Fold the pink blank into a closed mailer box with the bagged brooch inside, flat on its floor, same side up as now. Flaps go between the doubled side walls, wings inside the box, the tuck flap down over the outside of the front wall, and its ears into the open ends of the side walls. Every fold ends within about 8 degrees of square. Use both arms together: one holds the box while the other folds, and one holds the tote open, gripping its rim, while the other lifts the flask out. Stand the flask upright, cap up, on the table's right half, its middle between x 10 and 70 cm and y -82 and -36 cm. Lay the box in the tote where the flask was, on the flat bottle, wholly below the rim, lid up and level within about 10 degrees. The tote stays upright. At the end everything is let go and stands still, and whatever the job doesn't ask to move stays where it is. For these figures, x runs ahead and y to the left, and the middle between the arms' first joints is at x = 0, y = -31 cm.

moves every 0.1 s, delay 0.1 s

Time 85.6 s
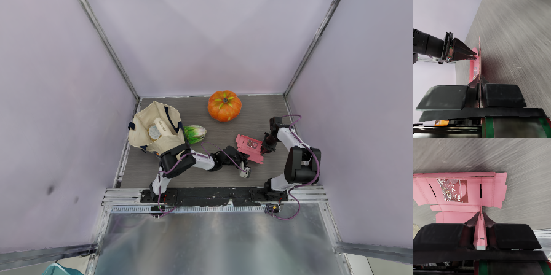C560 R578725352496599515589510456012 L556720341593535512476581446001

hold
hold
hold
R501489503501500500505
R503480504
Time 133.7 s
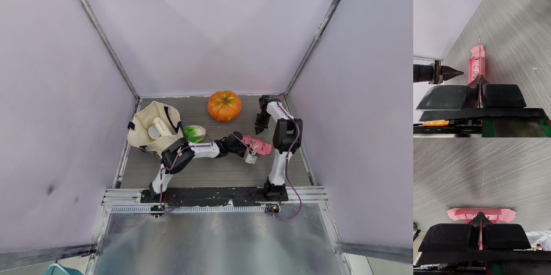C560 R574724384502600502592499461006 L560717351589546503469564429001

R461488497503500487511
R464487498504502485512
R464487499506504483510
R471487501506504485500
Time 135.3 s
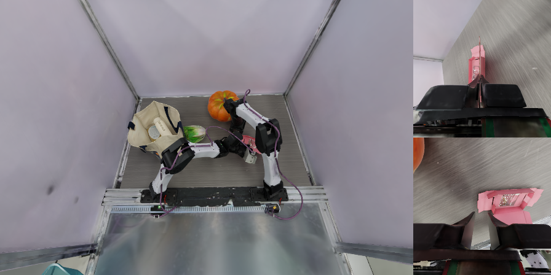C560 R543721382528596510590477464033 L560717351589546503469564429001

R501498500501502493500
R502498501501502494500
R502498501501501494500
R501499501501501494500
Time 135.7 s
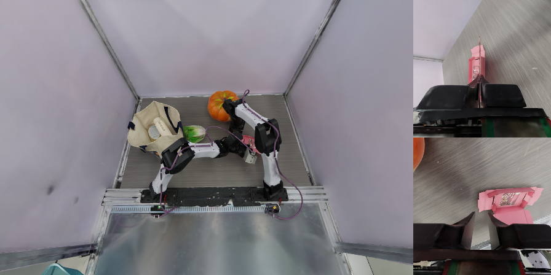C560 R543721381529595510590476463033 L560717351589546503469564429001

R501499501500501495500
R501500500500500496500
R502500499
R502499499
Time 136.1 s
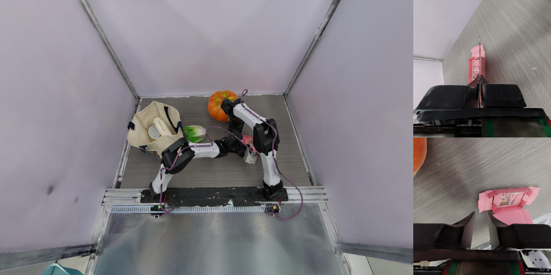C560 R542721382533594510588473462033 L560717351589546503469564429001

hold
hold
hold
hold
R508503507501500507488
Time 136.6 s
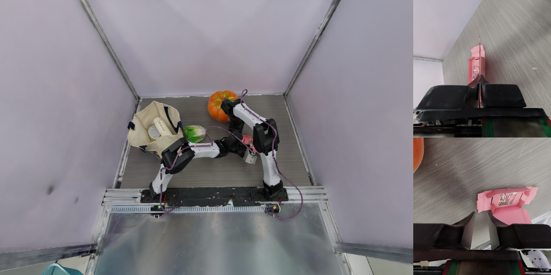C560 R543721382535593510588471462033 L560717351589546503469564429001

R517506513502501513488
R525509519503501519479
R527506522504500523487
R517498522506499521491
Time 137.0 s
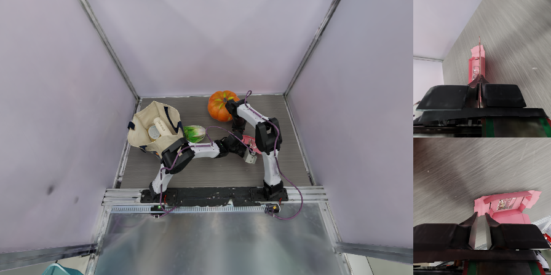C560 R549725383529595507588476460014 L560717351589546503469564429001

R506498519507496519490
R500501515506495517491
R498504511505495515500
R498505509504496512500
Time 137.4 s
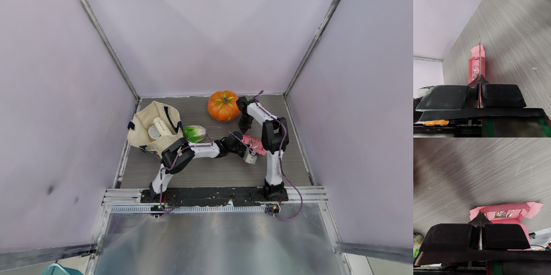C560 R554727388516598509590489458000 L560717351589546503469564429001

R499504509504497509500
R497504506504497507500
R496505504503497506500
R497507502503498506500
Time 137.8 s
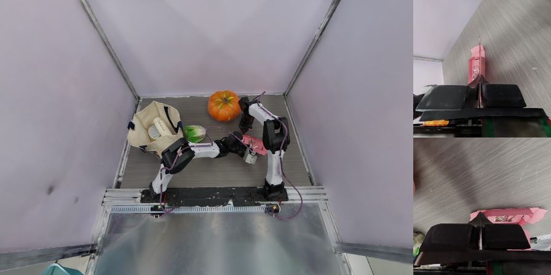C560 R555729389512599511591493459000 L560717351589546503469564429001

R497507503503498506500
R497505503503498506500
R497501504503498505500
R497499504503498505500
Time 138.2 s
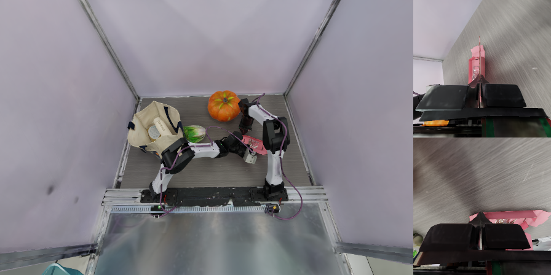C560 R555731389511599511591494459000 L560717351589546503469564429001

R498498503502498505500
R498498502502498505500
R498499502502498505500
R499498501502498504500
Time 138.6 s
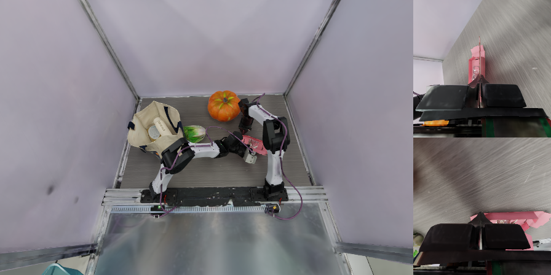C560 R554732389510599512591495460000 L560717351589546503469564429001

R499496502502499503500
R499494503
R499494503
R500497502
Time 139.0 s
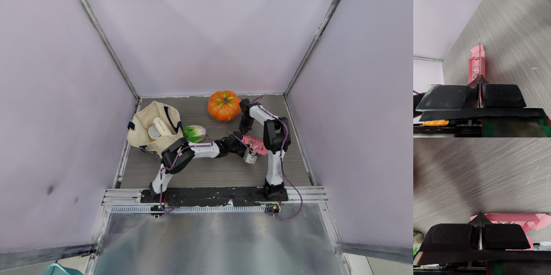C560 R554731389507599513592499461000 L560717351589546503469564429001

R500499500
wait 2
R499503495
R498505491
R498505490
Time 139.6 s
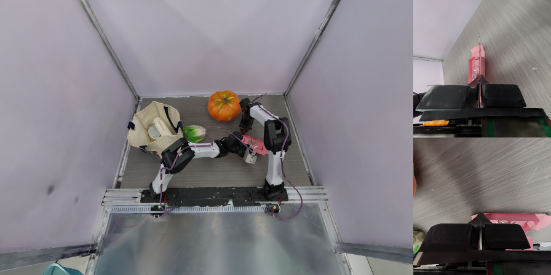C560 R554731389506599513592499461000 L560717351589546503469564429001

R497502491
R497499494
R498499494
R499500493
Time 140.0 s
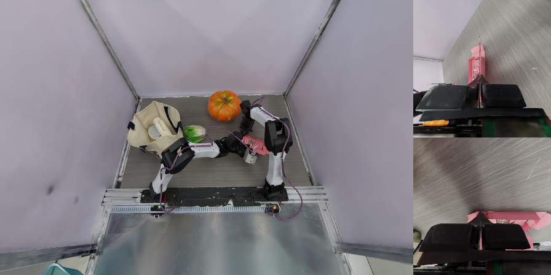C560 R555732386507599513592499461000 L560717351589546503469564429001

R499500493
R500501493
R500501493
R502501493
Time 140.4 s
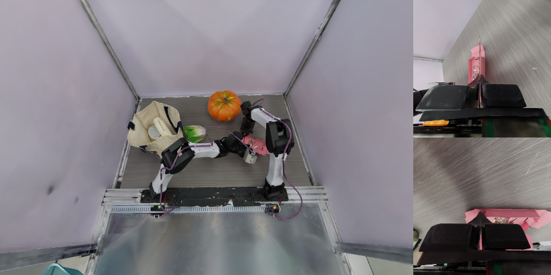C560 R555732384506599513592499461000 L560717351589546503469564429001

R502500494
R501500496
hold
R496501501
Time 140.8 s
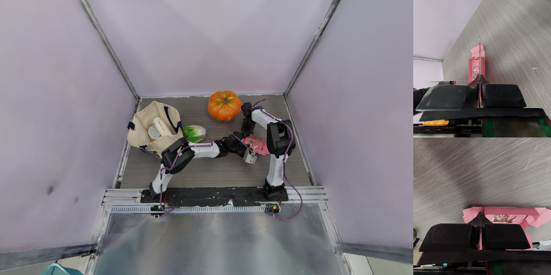C560 R556731382506599513592499461000 L560717351589546503469564429001

R493501502
R492491502
R492482503
R488476503499501496514
R484474502499501493508
R480481497498501488519
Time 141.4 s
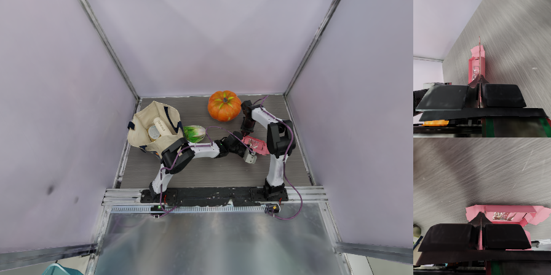C560 R554727384506599515592500461005 L560717351589546503469564429001

R482491492496501484510
R487500491495502483510
R495506493494503485500
R499508494495504486515
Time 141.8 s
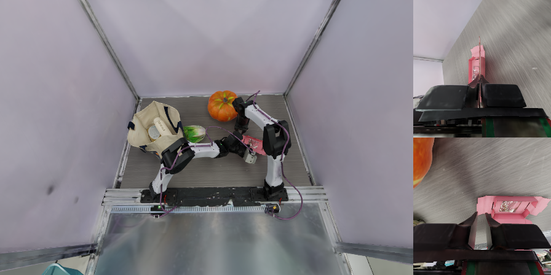C560 R546721384514598516593493464019 L560717351589546503469564429001

R500506495496504486514
R497505496497503486510
R494504496497502487500
R494505496497502487500
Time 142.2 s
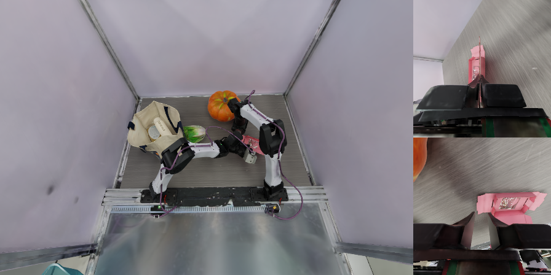C560 R545721383522597513591484463033 L560717351589546503469564429001

R496505496497502487500
R500506497497502489500
R502506497497502491500
R504506497498502492500
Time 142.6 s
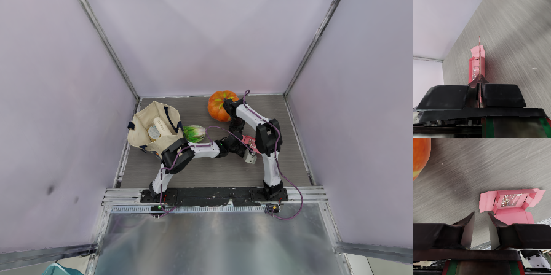C560 R542721382528595512590479463033 L560717351589546503469564429001

R504506499498502493500
R503506500499501494500
R502506500499501494500
R502506499499501495500
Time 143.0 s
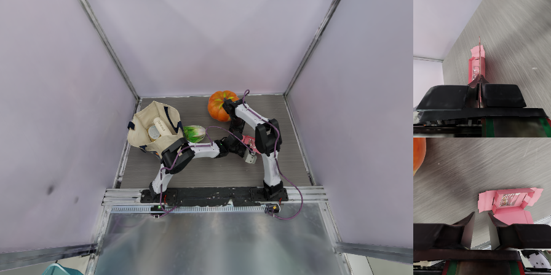C560 R543721382530595511589476462033 L560717351589546503469564429001

R501504499499501496500
hold
hold
hold
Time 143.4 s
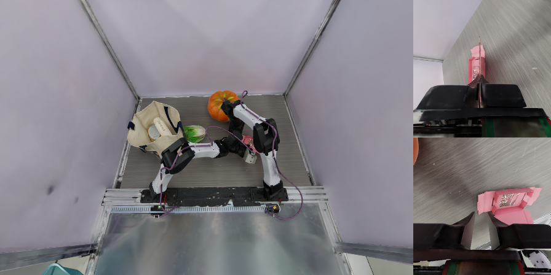C560 R543723381534594510588472462033 L560717351589546503469564429001

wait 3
R500506499496501502500
R501512498493502503500
R502518497493502503500
R501522495493502503500
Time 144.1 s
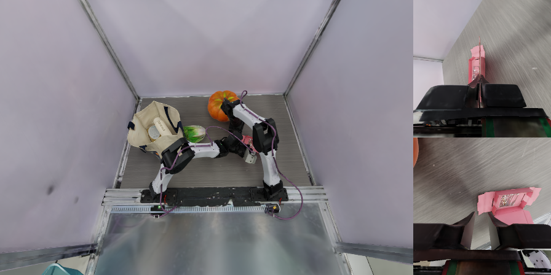C560 R543724382535593508588471462033 L560717351589546503469564429001

R502522495495502502500
R503524495496502502500
R507521494497501502500
R512517492497501502500
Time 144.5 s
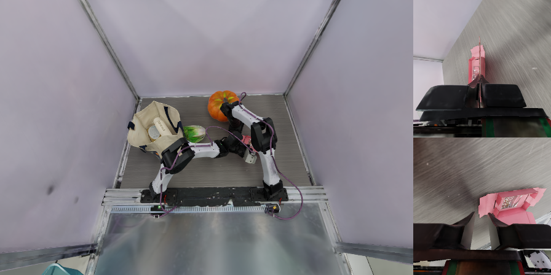C560 R543728381535593506587469463033 L560717351589546503469564429001

R514509492497501503500
R514499494499501503500
R512489495500500505500
R511482494502500507500
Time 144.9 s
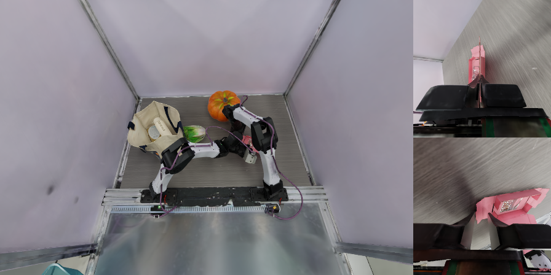C560 R547732379537593502586467462033 L560717350589546503469564429001

R511477494504499511500
R512476494505499515500
R512480494506499517500
R512484494507498519500
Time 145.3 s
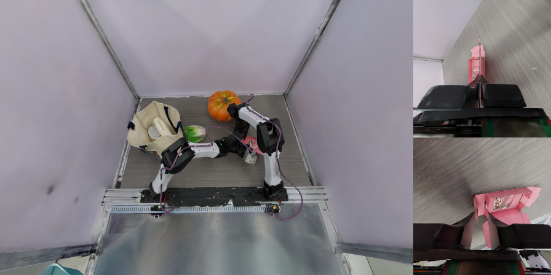C560 R551727377531595504587473460033 L560717350589546503469564429001

R511491494507497519500
R509496495507497520500
R507499498507496518500
R506500498507496515500
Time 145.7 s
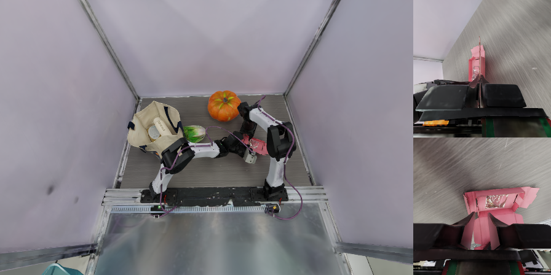C560 R557724374519598508589486457033 L560717350589546503469564429001

R503500499506496512500
R502499500505496509500
R502499501504496507500
R503500499503497506500
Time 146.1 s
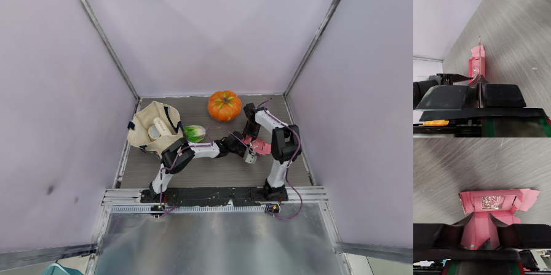C560 R560724373512599510590493458033 L560717350589546503469564429001

R504502497503497506500
R504503497503497505500
R503504498503497505500
R501505499503497505500
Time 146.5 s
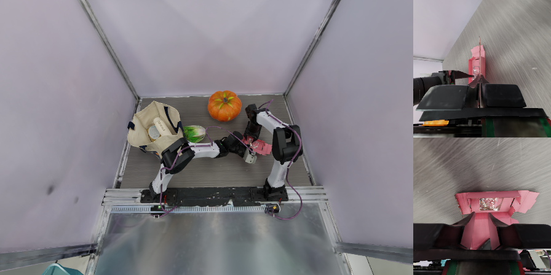C560 R562726372512599510591494458033 L560717350589546503469564429001

R499503500503498505500
R498504500503498505500
R497505501503498505500
R497506500503498505500
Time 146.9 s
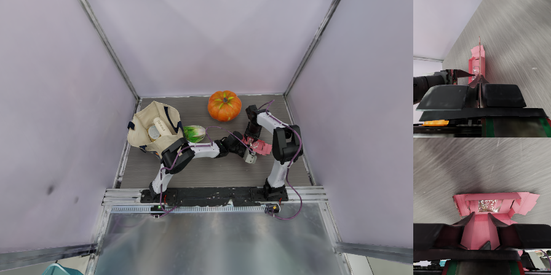C560 R562727372511599511591494459033 L560717350589546503469564429001

R498504500503498505500
R498503500502498505500
R497501500502498505500
R498501500502498505500
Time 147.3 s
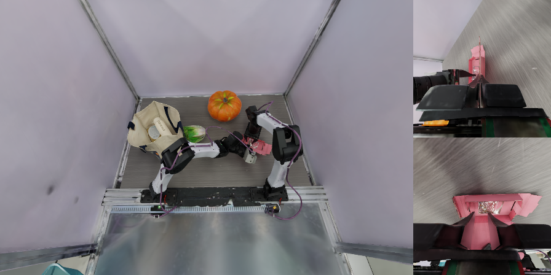C560 R562728372511599511591494459033 L560717350589546503469564429001

R498501499502498505500
R498500499502498505500
R498499499502498504500
R498497501502499503500
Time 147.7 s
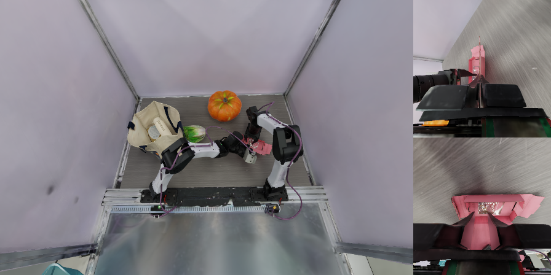C560 R562729372509599511591496459033 L560717350589546503469564429001

R498497502
hold
hold
hold
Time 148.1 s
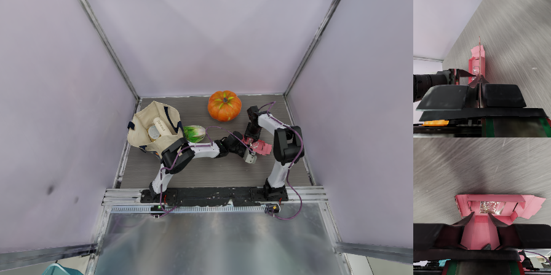C560 R562728372506599514592500460033 L560717350589546503469564429001

hold
R501491499
R501481499
R500480500
R499481502
R487486510504500506494
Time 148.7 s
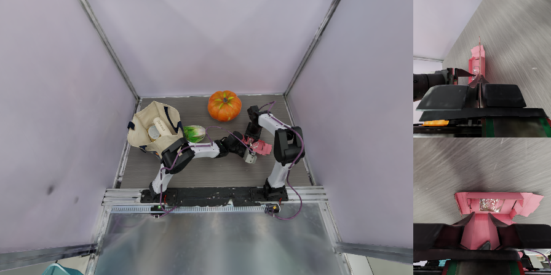C560 R562726372506599513592499460033 L560717350589546503469564429001

R476490515506500513494
R467492519508500517490
R465492521509501519493
R467493521509501517495
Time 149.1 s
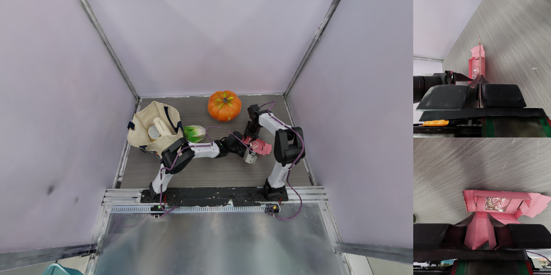C560 R558725373497599515592509461025 L560717351589546503469564429001

R476494515507502512500
R483496510504502508500
R488502506502502505500
R490506504502502503500
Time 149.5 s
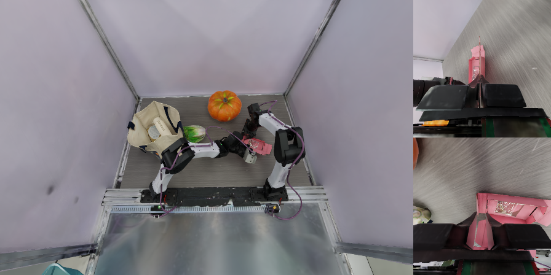C560 R553724377488597521590520461023 L560717351589546503469564429001

R491509504501501502500
R492509502
R491508504
R490511503
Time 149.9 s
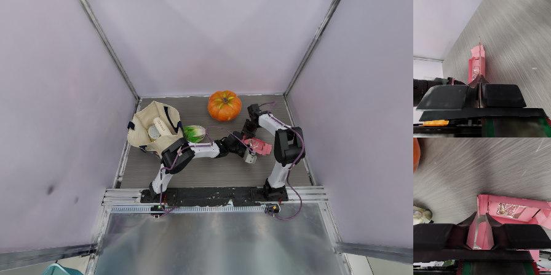C560 R552725378487596523589522461023 L560717351589546503469564429001

R490514502
R490516501
R491515500
R491514500498501501492
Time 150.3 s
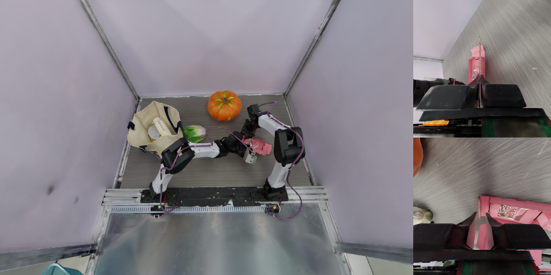C560 R552726379486596525589523461023 L560717351589546503469564429001

R492512500498501501492
R492511499498501501494
R492511499
R492510499497501501500
